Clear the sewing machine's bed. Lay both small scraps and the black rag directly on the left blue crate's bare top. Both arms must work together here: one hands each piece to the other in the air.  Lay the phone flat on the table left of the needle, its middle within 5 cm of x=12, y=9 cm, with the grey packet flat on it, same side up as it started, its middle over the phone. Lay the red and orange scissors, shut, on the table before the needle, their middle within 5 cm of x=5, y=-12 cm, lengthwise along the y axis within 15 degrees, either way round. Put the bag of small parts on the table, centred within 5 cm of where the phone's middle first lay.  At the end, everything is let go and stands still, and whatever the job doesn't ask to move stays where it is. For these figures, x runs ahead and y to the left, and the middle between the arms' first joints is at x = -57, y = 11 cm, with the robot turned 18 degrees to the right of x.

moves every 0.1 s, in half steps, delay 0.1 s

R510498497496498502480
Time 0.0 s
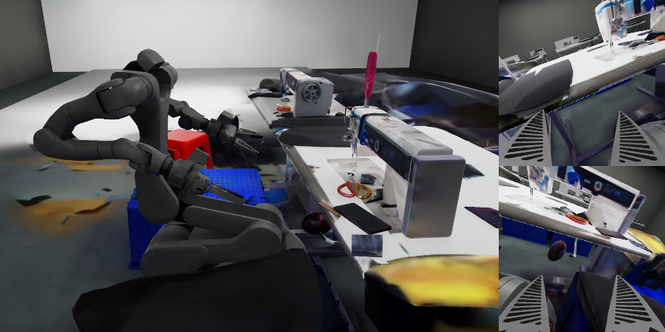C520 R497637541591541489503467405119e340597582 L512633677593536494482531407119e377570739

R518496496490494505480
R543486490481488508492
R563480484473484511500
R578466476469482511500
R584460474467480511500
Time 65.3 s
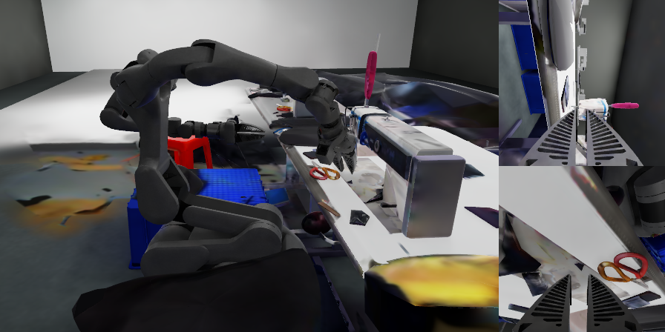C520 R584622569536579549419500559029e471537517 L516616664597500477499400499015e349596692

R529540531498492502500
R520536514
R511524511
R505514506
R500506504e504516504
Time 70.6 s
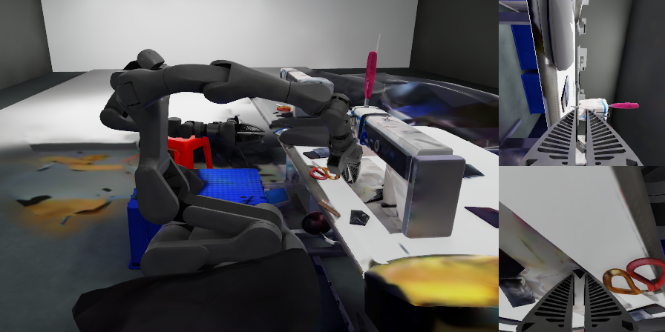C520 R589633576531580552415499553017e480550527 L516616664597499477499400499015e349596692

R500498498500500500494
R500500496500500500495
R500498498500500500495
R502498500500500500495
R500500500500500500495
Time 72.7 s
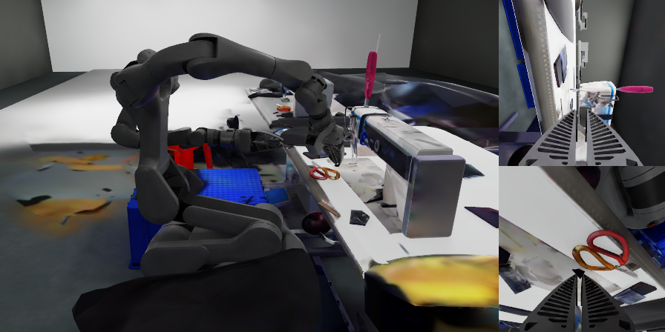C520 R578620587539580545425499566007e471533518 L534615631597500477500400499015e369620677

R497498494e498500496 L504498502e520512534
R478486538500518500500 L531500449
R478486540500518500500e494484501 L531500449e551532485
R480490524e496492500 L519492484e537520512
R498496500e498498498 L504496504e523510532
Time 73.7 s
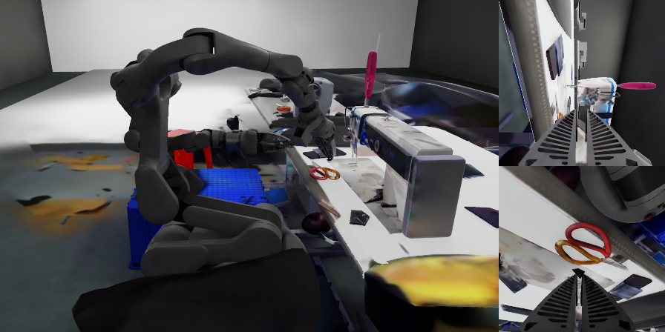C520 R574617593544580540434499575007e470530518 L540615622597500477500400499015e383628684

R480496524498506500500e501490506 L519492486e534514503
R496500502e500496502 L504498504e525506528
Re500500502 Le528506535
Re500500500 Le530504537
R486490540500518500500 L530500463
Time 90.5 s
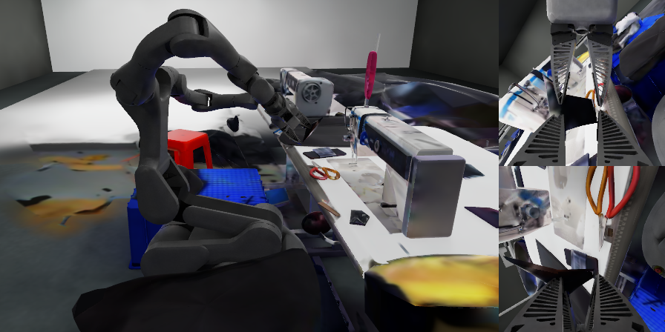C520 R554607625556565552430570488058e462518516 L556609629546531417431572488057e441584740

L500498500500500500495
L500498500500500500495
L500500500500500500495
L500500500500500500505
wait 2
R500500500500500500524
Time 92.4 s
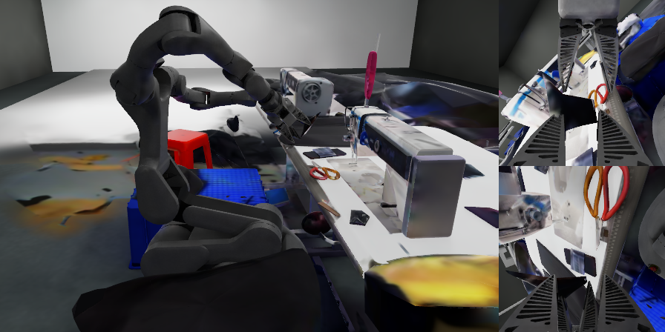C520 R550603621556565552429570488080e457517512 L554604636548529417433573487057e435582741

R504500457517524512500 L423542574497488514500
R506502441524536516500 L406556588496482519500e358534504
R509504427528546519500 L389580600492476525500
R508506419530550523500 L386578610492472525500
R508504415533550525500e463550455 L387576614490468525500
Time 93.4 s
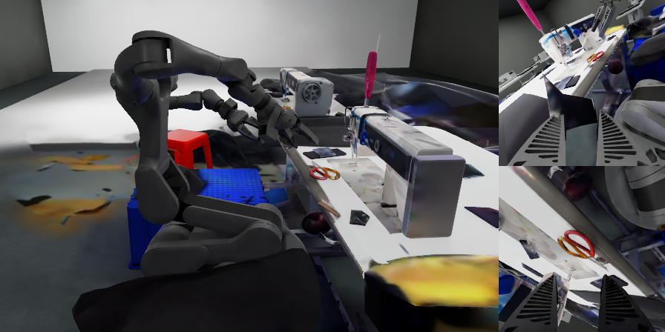C520 R552606588565566537433528569080e443532496 L512625687574539445433546442057e365583726

R512502420528548521500 L412600609484436540500
R511502427526542519500 L417600611483438536500
R509500447519530512500e485524489 L425606610487446531500
R506498463511520507500 L433610609489452529500e479520452
R502504484504510504500 L439614613489456527500e495540466
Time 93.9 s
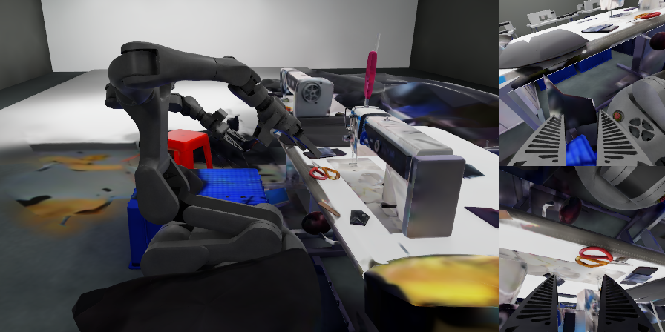C520 R553607571566570529459501591080e437538493 L492650714579558480462519409057e347574709

R501502494 L447614614490460523500
R502502498 L451616613490462521500
L451616611490462521500
L455614609490462521500
L455614609490462521500
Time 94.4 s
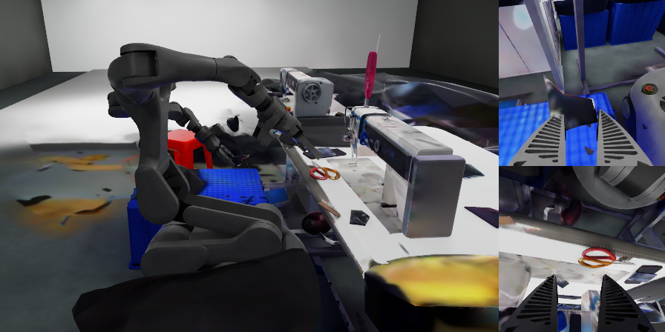C520 R553607570566570527462500592080e437538493 L478679743568573501495506400057e350584707

L461608594492466519500
L468604582494470517500
L481588554495480511500
Re496488502 L491574533496488504500e532528517
Re496486502 L498550516e519514512
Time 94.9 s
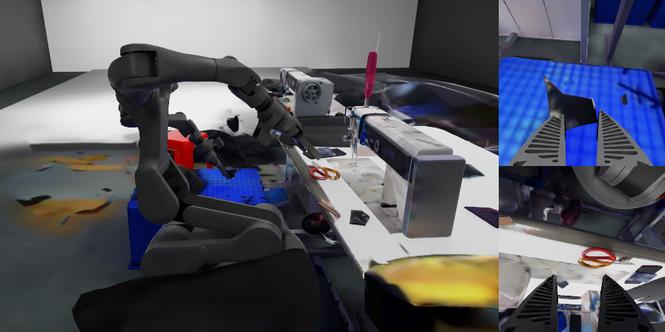C520 R553608570566570527462499593080e437538493 L469705763556582511519500402057e358596711

R502490502 L501528508
L502512502
L502504502
hold
R498504500
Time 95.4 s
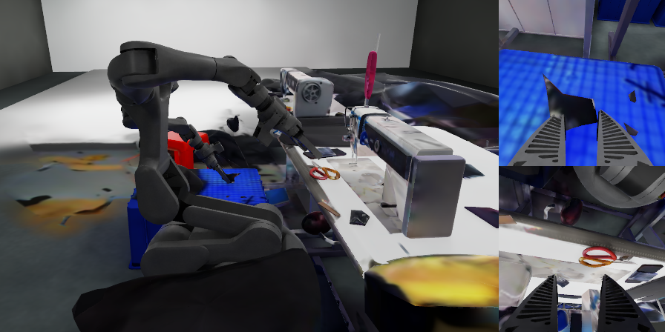C520 R554607570566570527462500593080e437537493 L469710764556582512521500402057e361597713

R498502502
hold
hold
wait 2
L500508500
L500516500
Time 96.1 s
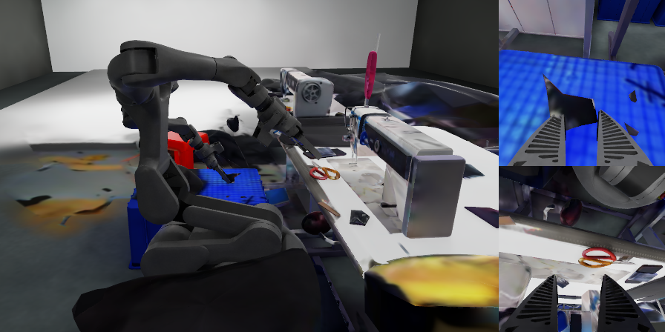C520 R554607570566570527462500593080e437537493 L469710764556582512521500402057e361598713

L500530500
L500540500
L502536500
L504528502
L502516502
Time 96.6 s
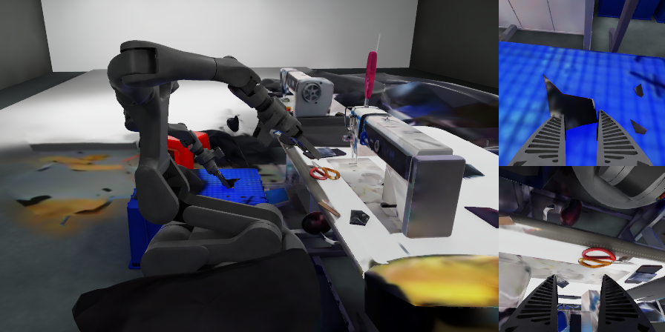C520 R554607570566570527462500592080e437537493 L469718764555582512521500402057e363601713

L502508500
L502504500500502502525
L500502500500502502525
L498500498500500502515
L498502496
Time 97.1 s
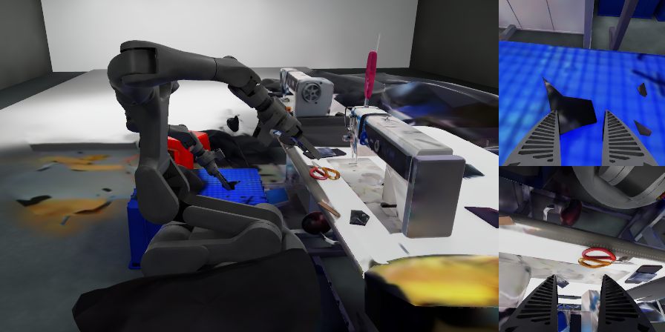C520 R554607570566570527462500593080e437537493 L469720765555582512520501402079e365601713

L498496498
L496490498
L492474499
L488464497
L479448494
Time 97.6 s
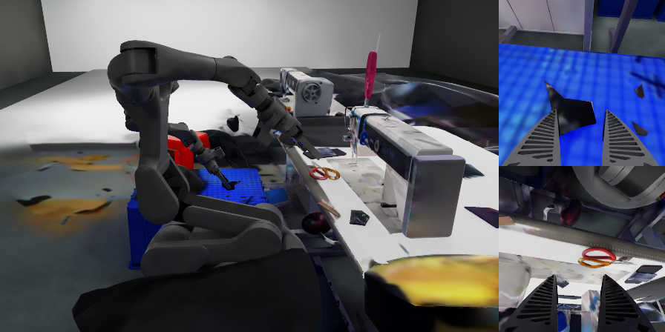C520 R554607570566570527462500593080e437537493 L469716765555583513520501402079e363600713

L473436493
L473444491
L475454490
L483476492e484474500
L489494493e492484505
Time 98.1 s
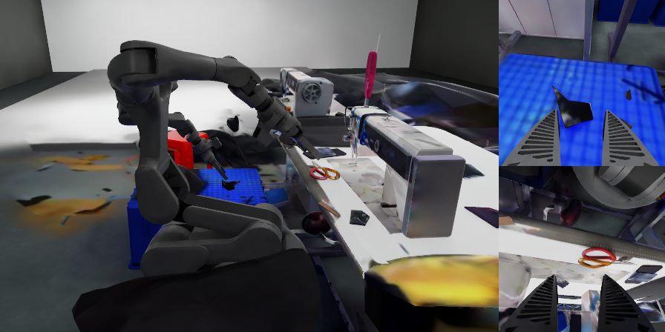C520 R554607570566570527462500593080e437537493 L465703764555583513520501402079e357593711

L496500496
hold
hold
hold
hold
hold
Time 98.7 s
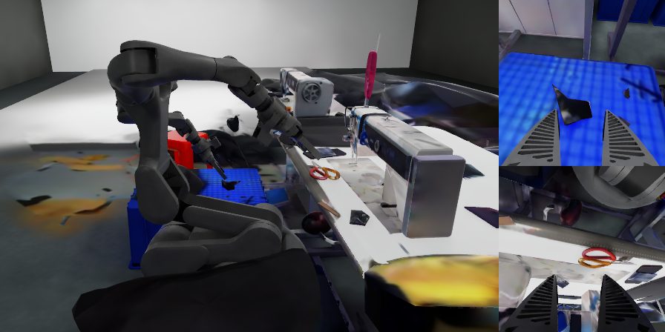C520 R554607570566570527462500593080e437537493 L464703763555583512520501402079e356591712

hold
hold
hold
hold
hold
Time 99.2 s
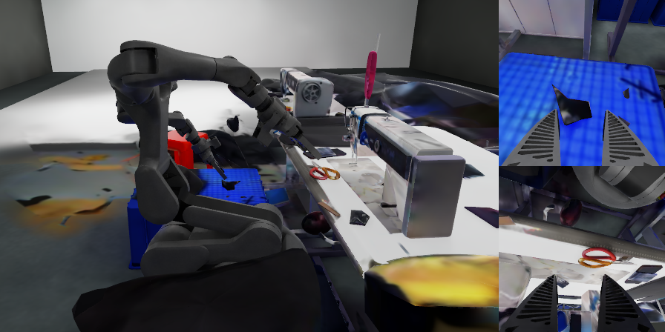C520 R554607570566570527462500593080e437537493 L464703763555583512520501402079e356591712

hold
hold
hold
hold
hold
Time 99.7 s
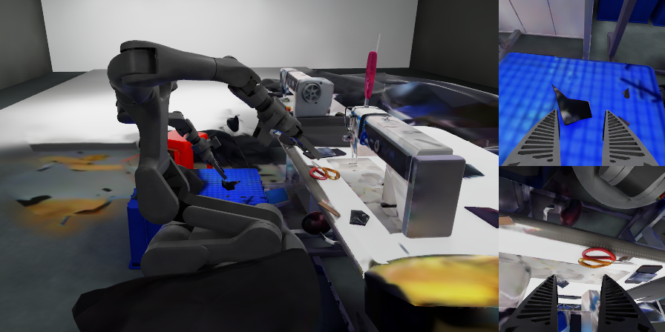C520 R554607570566570527462500593080e437537493 L464703763555583512520501402079e356591712

done
